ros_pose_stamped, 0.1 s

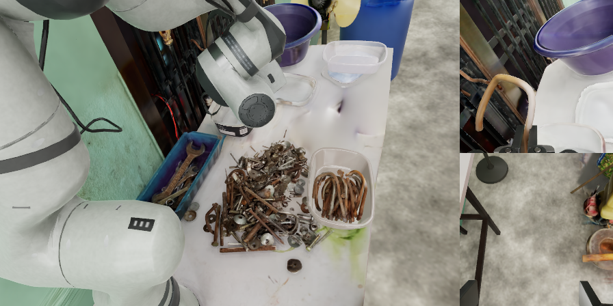R 349 -360 397, 48 -2 -88, 1 -100 3, 88. L 606 315 188, 84 41 -37, 25 -88 -40, 7. Camera -109 5 702, 60 34 -72, 33 -93 -16
right_pose: {position: {x: 0.3493, y: -0.3602, z: 0.3974}, orientation: {x: 0.968, y: 0.009, z: 0.250, w: 0.012}}
right_gripper: {position: 0.0882}
left_pose: {position: {x: 0.6061, y: 0.3146, z: 0.1880}, orientation: {x: -0.827, y: -0.002, z: -0.506, w: 0.244}}
left_gripper: {position: 0.0069}

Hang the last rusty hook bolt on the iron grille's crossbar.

left_pose: {position: {x: 0.6033, y: 0.3360, z: 0.1981}, orientation: {x: -0.805, y: -0.077, z: -0.531, w: 0.254}}
left_gripper: {position: 0.0002}
